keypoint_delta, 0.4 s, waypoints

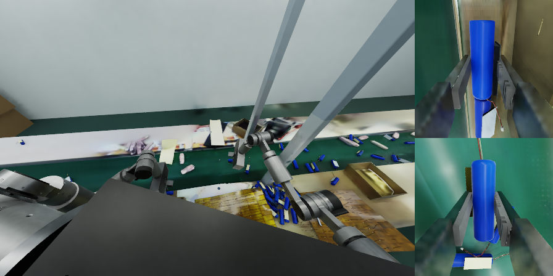R 171 665 432, -8 96 28, 23 -25 94, 20. L -226 679 228, 2 99 -12, 10 -12 -99, 23. Base. Head 14 46. Camera 716, 0 72 70, 100 0 0

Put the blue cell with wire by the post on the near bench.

R503489501505496518497506482 L499506499504498489502501512 B500500500 E500500
